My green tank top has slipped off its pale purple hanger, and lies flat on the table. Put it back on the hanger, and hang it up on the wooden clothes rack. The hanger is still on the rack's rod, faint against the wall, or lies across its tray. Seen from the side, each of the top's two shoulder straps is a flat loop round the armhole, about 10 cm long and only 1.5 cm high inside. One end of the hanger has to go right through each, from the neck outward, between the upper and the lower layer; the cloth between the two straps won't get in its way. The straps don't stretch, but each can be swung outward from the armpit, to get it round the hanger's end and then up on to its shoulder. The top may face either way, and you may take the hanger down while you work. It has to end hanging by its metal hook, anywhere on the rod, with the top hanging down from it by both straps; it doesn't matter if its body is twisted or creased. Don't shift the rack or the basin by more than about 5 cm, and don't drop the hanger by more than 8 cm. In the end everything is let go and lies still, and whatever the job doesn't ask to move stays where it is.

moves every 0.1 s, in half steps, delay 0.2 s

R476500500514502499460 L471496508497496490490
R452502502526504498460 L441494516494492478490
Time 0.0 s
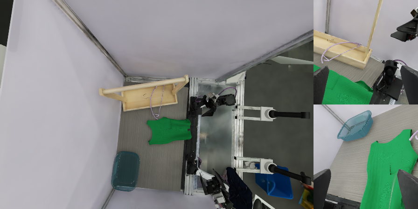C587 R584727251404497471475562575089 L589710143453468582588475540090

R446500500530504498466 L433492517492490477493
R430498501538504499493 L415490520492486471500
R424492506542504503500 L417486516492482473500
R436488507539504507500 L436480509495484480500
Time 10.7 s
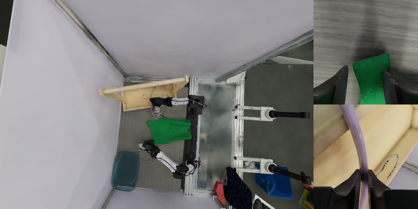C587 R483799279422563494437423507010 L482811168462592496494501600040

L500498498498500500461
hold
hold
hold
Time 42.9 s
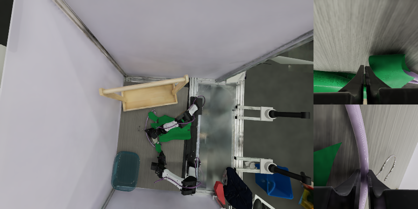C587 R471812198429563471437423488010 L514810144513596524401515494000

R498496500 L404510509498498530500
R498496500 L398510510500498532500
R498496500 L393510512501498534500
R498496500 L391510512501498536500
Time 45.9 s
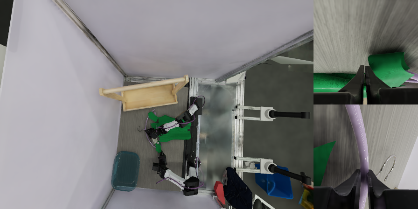C587 R471810197428563470437423489010 L514810144505596526400507494000

L502458500497500508500
L506450500497500508500
L508454499494498506500
L514462503494498504500
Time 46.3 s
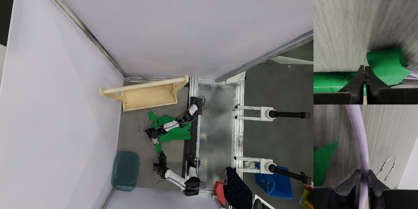C587 R471810197428563470437423489010 L513808145503597526400504494000

L516472503
L518478503
L522482502
L524484500
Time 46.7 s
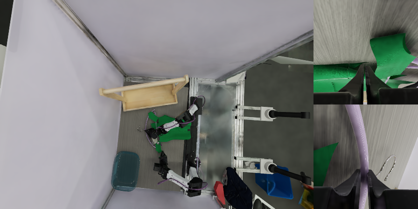C587 R471810197428563470437423489010 L515804146501596526400502494000

L526486500
L520486498
L516488495
L510488493
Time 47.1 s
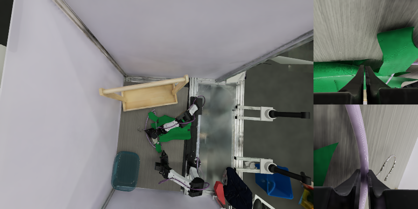C587 R471810197428563470437423489010 L517803148501596527400503494000

L509490491
L507490491
L507490491
L508490493
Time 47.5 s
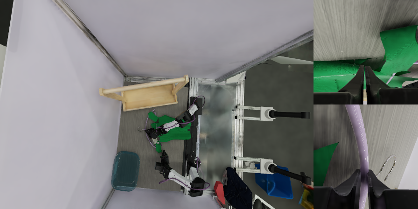C587 R471810197428563470437423489010 L518803148501596527400503494000

L506494496
L504500496
L504504498
hold
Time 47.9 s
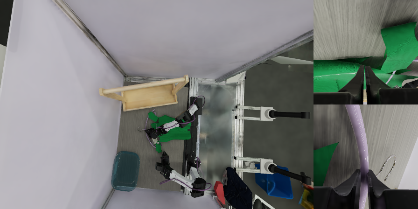C587 R471810197428563470437423489010 L518801147500597525400501493000

hold
hold
hold
L500516502
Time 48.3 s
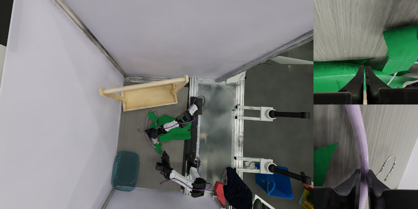C587 R471810197428563470437423489010 L519802147500597524400502493000

L502528504
L502532506
L495530508
L489528509
L488528507
L490528505
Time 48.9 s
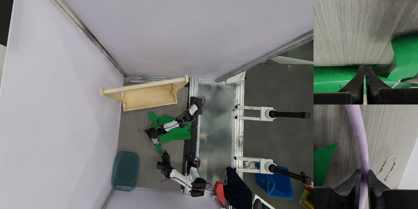C587 R471810197428563470437423489010 L521805147501597524400503493000

L490528505
L490528507
L490530507
L492526505
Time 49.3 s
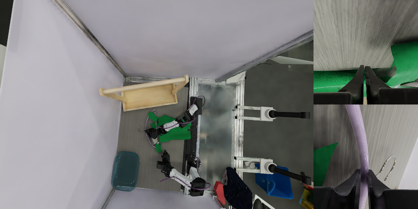C587 R471810197428563470437423489010 L521808147501597524400502493000

L490518505
L490512505
L492510503
L492510503
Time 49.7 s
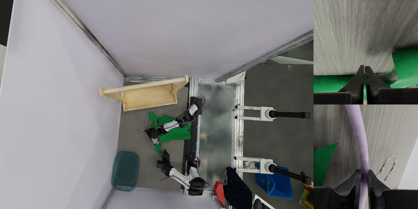C587 R471810197428563470437423489010 L521810148500597524400502493000

L494510502
L494510502
L496506502
L496502502
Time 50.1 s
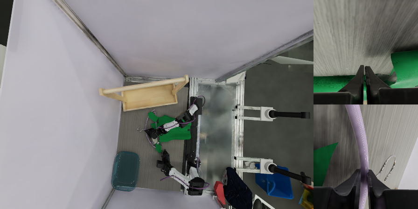C587 R471810197428563470437423489010 L520811148500597524400502493000

hold
hold
hold
hold
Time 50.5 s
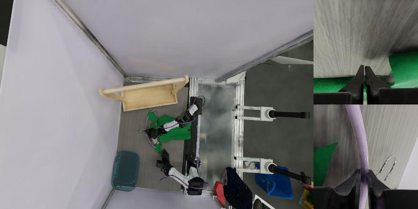C587 R471810197428563470437423489010 L520811148500597524400502493000

R500504500
R500508500
R500508500
R500508500
R500508500
R500508500
R500508500
R500508502
R500508502
R500510502
R502510502
R502510502
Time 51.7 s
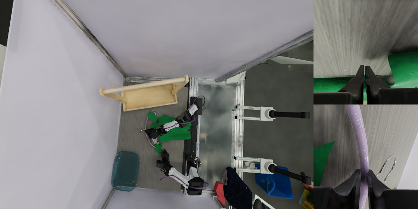C587 R470810197428562470438423489010 L520811148500597524400502493000

R502510502
R502510502
R504510500
R502510502
R502510502
R502510502
R504510500
R502510500
R502510502
R502508502
R502504502
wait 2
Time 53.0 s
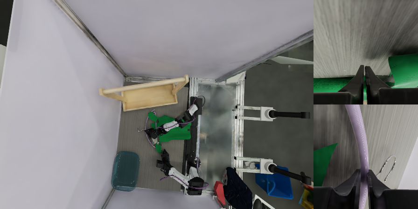C587 R470811197428563470437423489010 L520811148500597524400502493000

L494500500
L488500499
L482498499
L476496500
L476494498
L478494496
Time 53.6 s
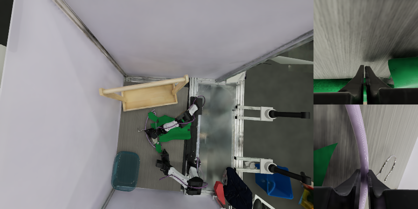C587 R470811197428563470437423489010 L519812148501597524400503493000

L477494494
L475494492
L473496490
L475496488
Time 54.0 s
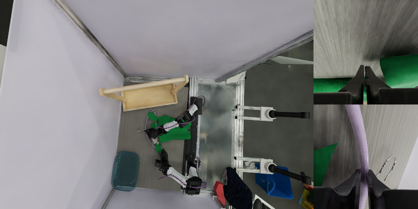C587 R470811197428563470437423489010 L517812149501597524400503493000

L477496488
L477494488
L475494488
L475494490
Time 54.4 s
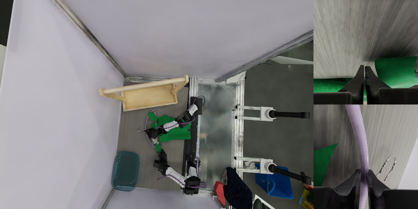C587 R470811197428563470437423489010 L514812148501597524400503492000

L475496490
L475496490
L475496490
L473494490
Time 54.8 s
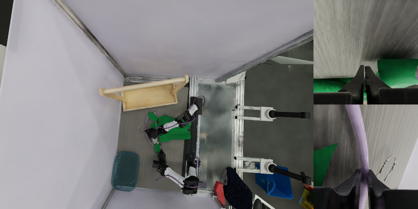C587 R471811197428563470437423489010 L511812147501597524400503492000

L473494490
L473494492
L481496491
L485496493
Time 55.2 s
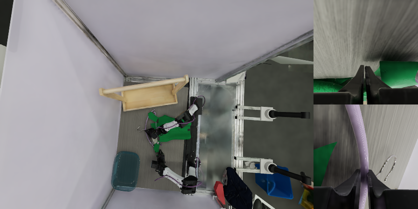C587 R471811197428563470437423489010 L508812147501597524400503492000

L491496493
L491496493
L491494493
L491494493
L491494493
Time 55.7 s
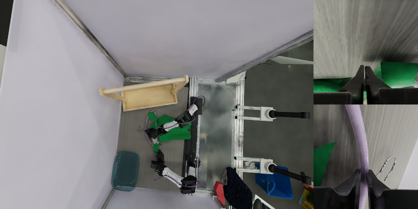C587 R471811197428563470437423489010 L508812147501597524400503492000

L494496496
L496498500
hold
hold
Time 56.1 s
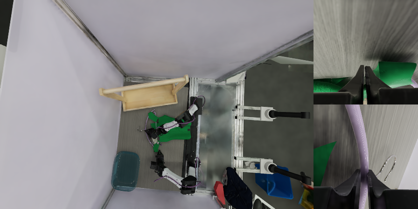C587 R471811197428563470437423489010 L507812146500597524400502493000

L484500503
L470500504
L456500505
L454500507
